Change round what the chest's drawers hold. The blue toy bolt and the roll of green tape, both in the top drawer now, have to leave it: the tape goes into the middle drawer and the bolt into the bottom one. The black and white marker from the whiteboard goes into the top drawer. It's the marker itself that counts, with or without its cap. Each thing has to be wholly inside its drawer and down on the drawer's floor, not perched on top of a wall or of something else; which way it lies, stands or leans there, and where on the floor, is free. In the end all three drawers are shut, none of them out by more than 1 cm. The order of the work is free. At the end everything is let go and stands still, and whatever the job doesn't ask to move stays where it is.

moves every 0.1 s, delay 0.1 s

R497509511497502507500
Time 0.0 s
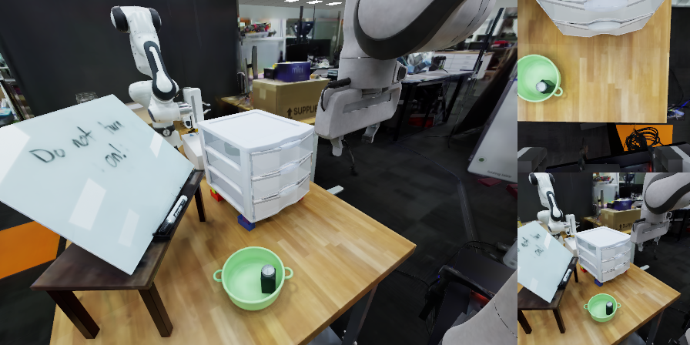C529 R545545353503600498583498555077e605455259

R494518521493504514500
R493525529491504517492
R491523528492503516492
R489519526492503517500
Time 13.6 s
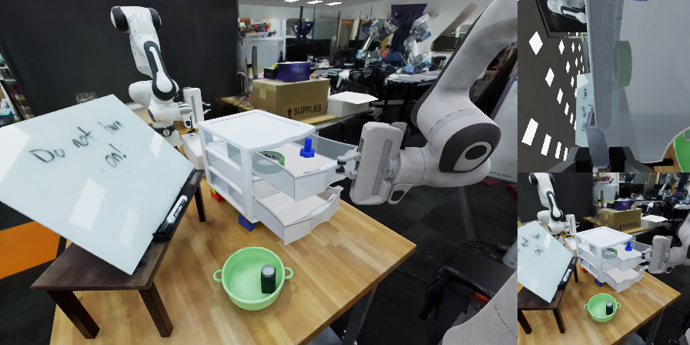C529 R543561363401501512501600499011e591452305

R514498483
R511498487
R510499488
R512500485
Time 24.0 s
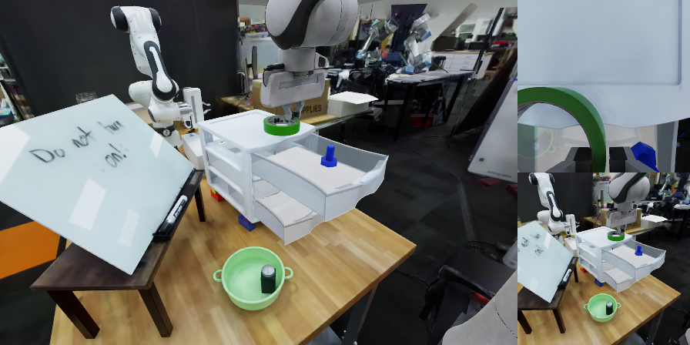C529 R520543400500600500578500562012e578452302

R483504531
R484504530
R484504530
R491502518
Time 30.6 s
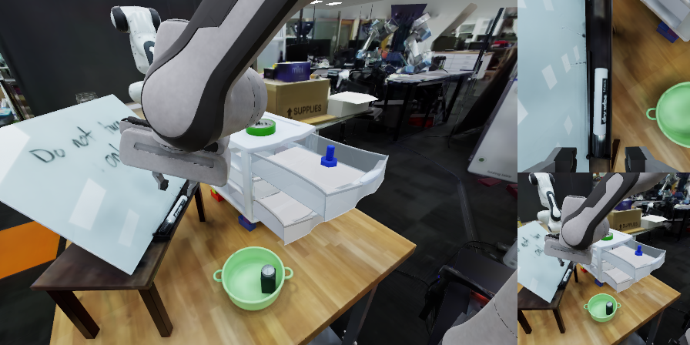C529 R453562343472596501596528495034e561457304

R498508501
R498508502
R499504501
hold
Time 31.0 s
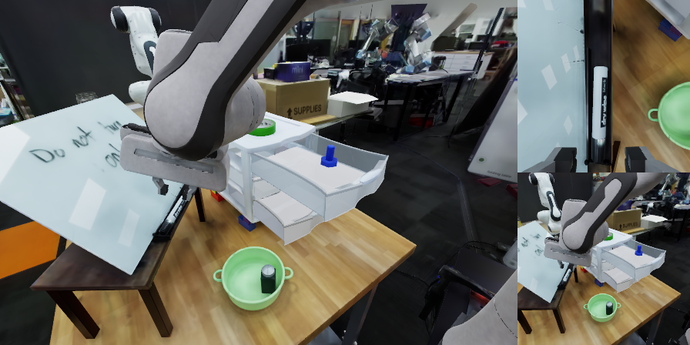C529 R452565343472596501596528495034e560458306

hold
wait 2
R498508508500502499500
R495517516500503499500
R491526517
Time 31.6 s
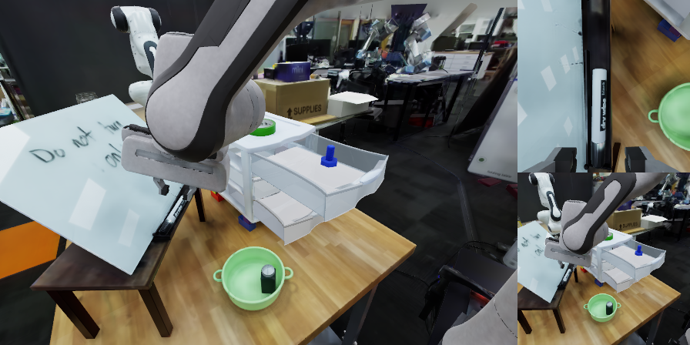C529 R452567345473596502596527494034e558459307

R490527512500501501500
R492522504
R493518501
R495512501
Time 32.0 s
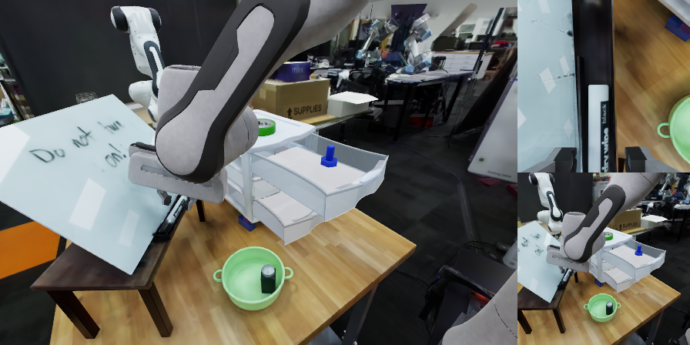C529 R449577349473596502596527492034e553464313

R496508501
R498503501500501500495
R499501501500501500495
R499500500500500500494
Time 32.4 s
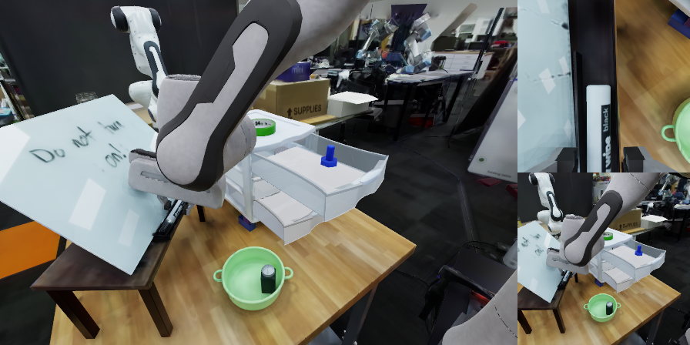C529 R448580349473596502596527491029e551466315

R500500501500500500494
R500500501500500500494
R500501500500500500494
R500500500500500500494
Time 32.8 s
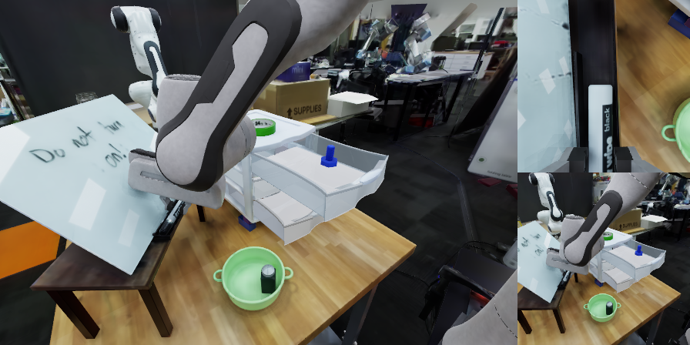C529 R448580349473596502596527491017e550466315

R500500500500500500494
R500500500500500500495
R500500500500500500495
R502493500500500500507
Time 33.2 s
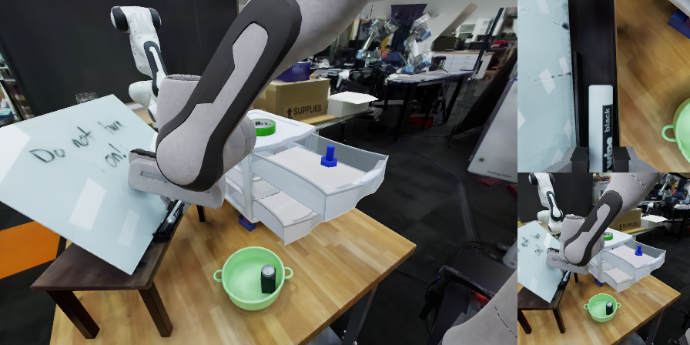C529 R448580349473596502596527491016e551466314

R504486500
R510467499
R514454497
R517447497
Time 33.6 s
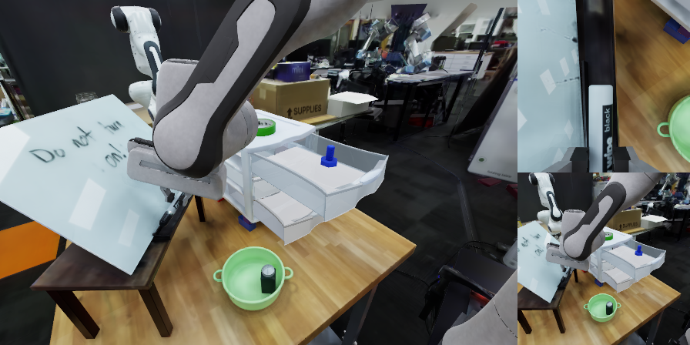C529 R450571349473596503596527491016e555462311

R516451497
R510474498
R504494499
R500506499
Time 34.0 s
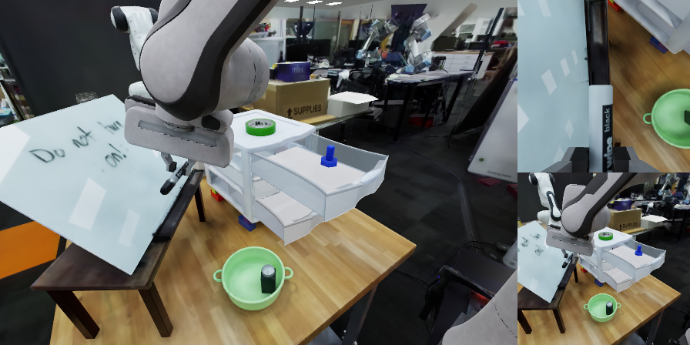C529 R455555349473596503596527491016e564455302

R499502501
R500498500
hold
hold
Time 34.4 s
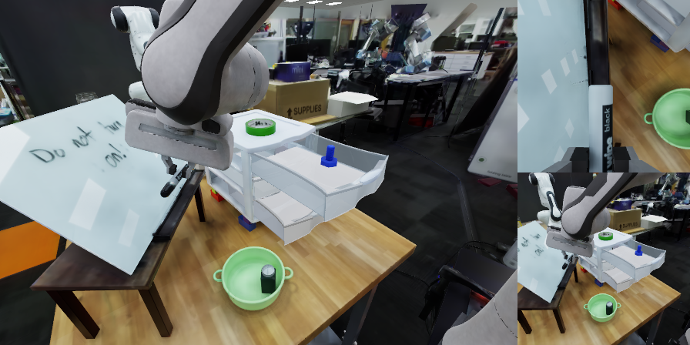C529 R454556349473596502596527491016e564456302

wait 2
R512493504500500499500
R524486509500500498500
R532481511499500497500
R529482509499500497500
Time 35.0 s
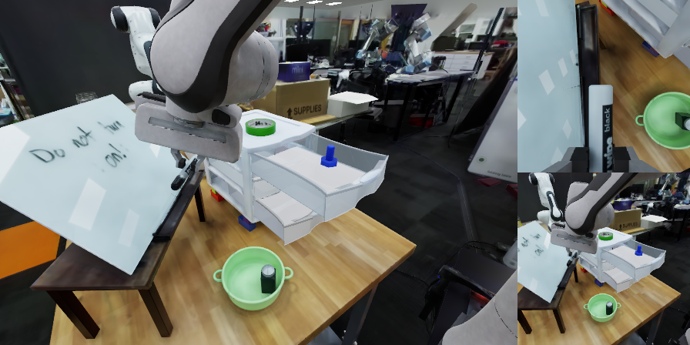C529 R461552351475597503596525491016e567454299

R528487509499500497500
R530488511
R532491511499500497500
R532493511500500497500
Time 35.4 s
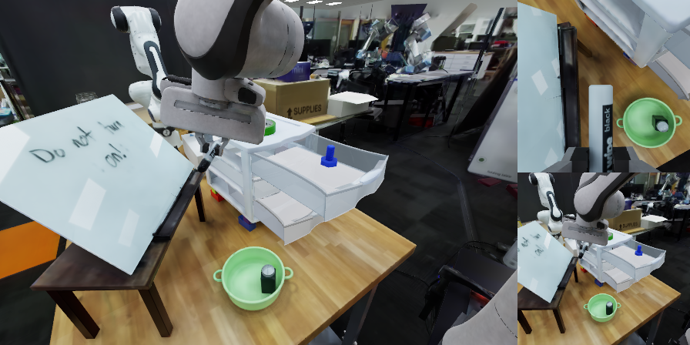C529 R473546355479598502597521491016e574451292

R532497511500501497500
R533499512500501497500
R533501511499500497500
R531501512499500497500
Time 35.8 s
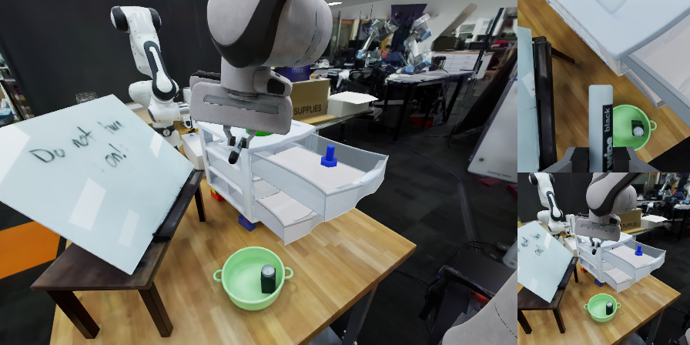C529 R487545360484599502598516490016e579450287

R532502511499500497500
R532503511500500497500
R532502512500500497500
R532503512500501497500
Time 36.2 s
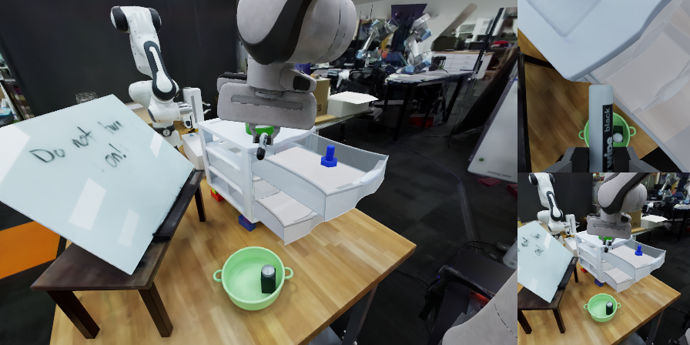C529 R501546365488599501599512490016e582450284

R533502512500501497500
R533502511500500497500
R532502511499500497500
R532502512499500497500
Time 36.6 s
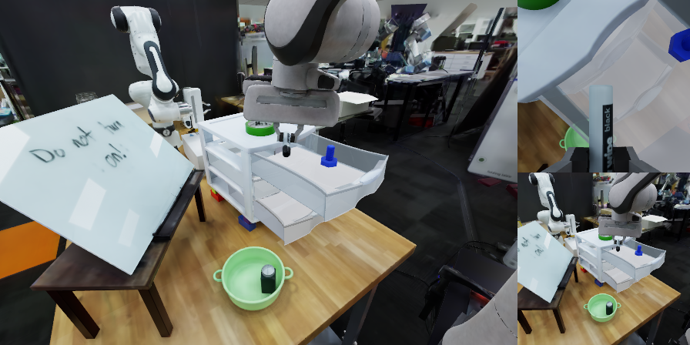C529 R514547370493600501599507489016e585450282

R532502513500500496500
R533502512500500496500
R530508511500500497500
R528513510500500498500
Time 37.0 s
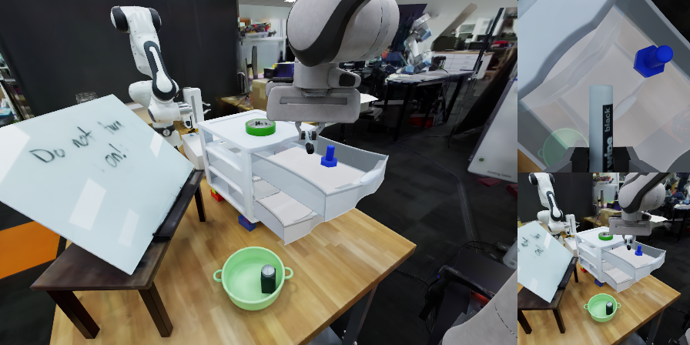C529 R528548375498600500599502488016e586450281

R518524507
R508532504
R500534502
R499527502
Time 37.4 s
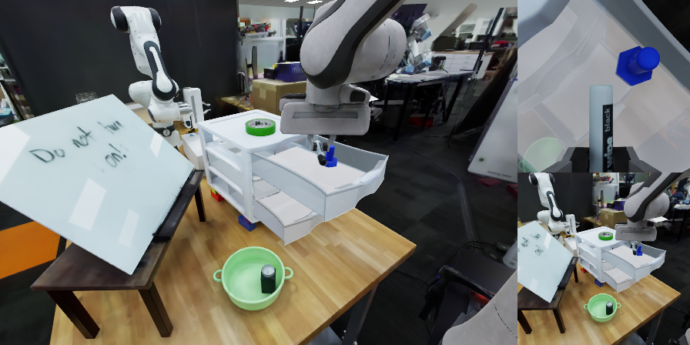C529 R535557377500600500599500488016e586450284

R499519502
R499511501
R499510501
R499510501
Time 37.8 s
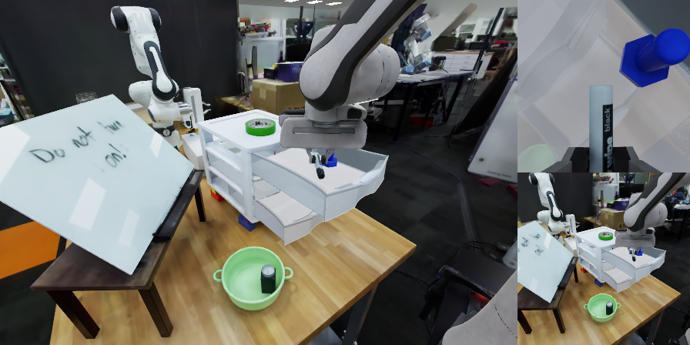C529 R535566377499600500599500489016e583450291

R499512501
R499510501
R499507501
R500507500
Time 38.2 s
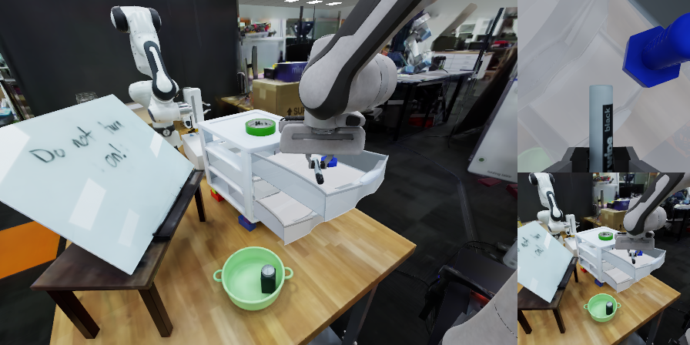C529 R535570377499600500599500489016e582450293

R500509501
R499508501
R499505501500501499517
R499501501500501499517
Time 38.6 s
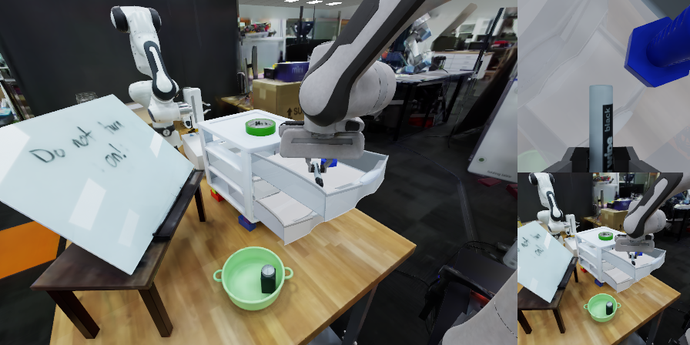C529 R535573377500600500599500488018e581451295

R499500501500500500512
hold
hold
hold
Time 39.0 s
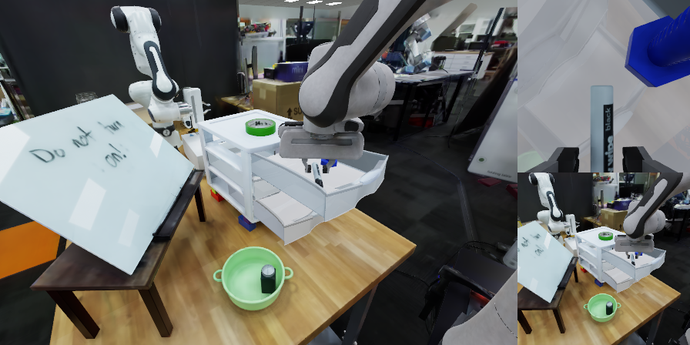C529 R534573377500600500599500488031e582451295

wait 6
R500477500
R500455500
R505450504500507499500
R510465508499513499500
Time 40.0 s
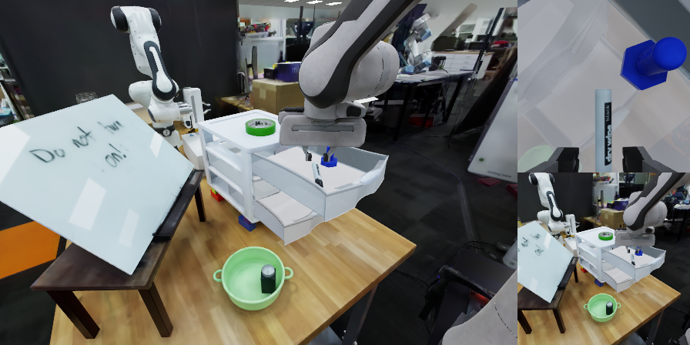C529 R534561378499600500599501486031e584450290

R514489515499516499506
R514494516500518500506
R507498508500510499500
R506498507500508499500
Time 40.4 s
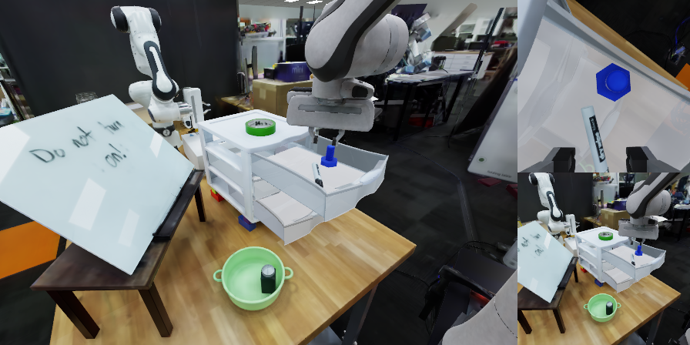C529 R540555383500600500594500465036e585450287

R507498508500511499500
R509497511500511500500
R505499505500506499500
R503499503500505499505
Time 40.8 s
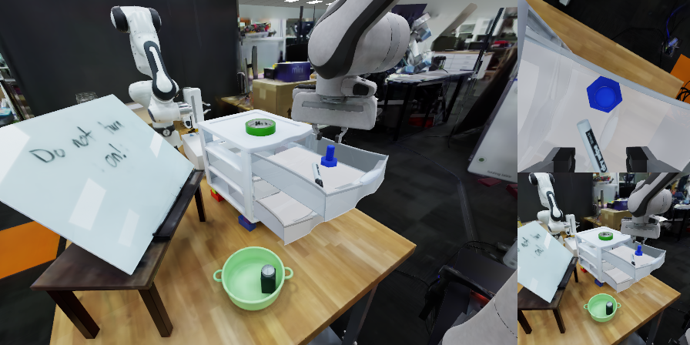C529 R542554386500600500588500452036e585450288

R504499503500506499505
R505498506500507500500
R505498506500506500500
R505498505500506500500
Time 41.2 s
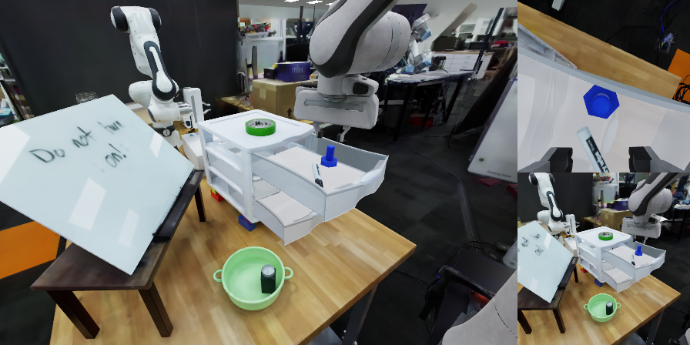C529 R544554388500600500583500445040e585450289

R504499504500506499500
R502499502499503499500
hold
hold
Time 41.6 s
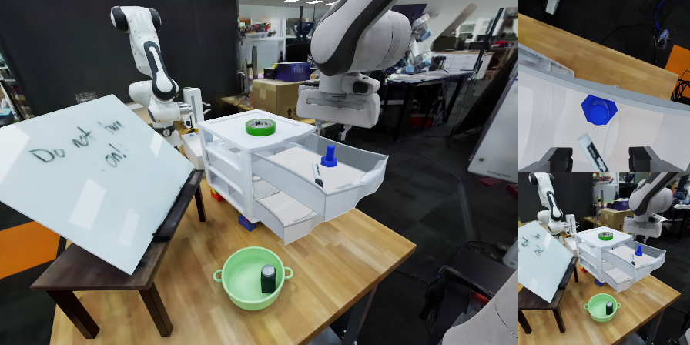C529 R545554390500600500580500440040e585450290

hold
hold
R504513507
R507525514
R507526516
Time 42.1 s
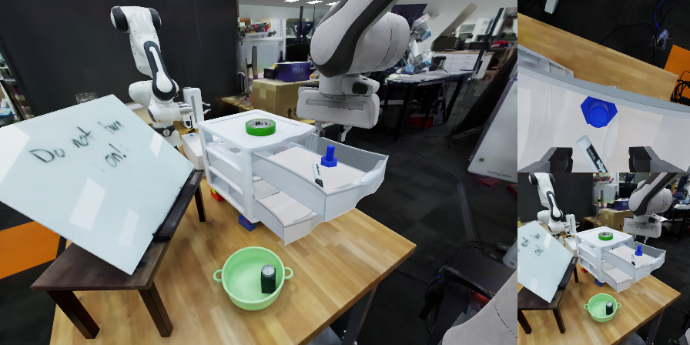C529 R546556391500600499580499440040e584450292

R502518508
R499512501
R499512499
R500511501
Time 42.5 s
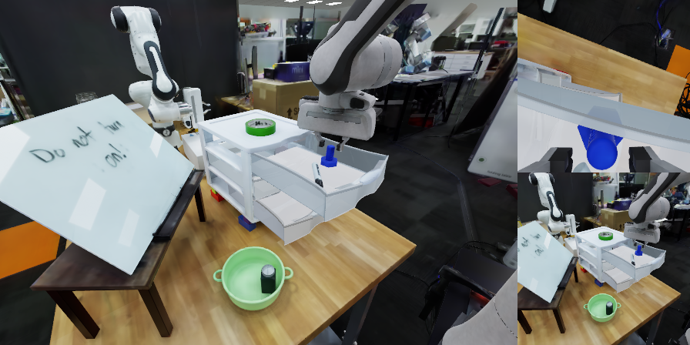C529 R547564394500600499580499440040e583451299

R500503501501500500460
R501500500501500500460
R501500500500500500475
R501500499500500500480
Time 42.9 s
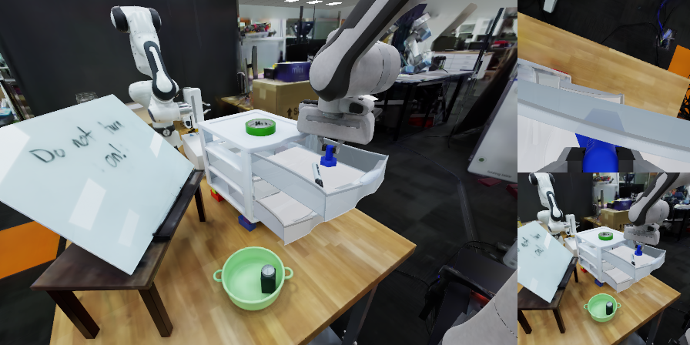C529 R547566394500600500580500440021e583451300

R501500499500500500480
R501500500500500500480
R496490496
R491479492
R492465491
R498459493
